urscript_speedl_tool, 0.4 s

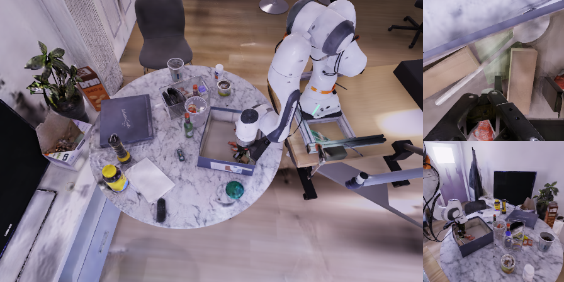R 158 1115 607, 2 100 2, -62 3 -79, 50. Camera 1136, 0 85 53, 100 0 0

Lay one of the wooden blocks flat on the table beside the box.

speedl(in_tool([0.000, -0.002, 0.011, 0.01, 0.00, 0.00]), a=5)
rq_move(111)
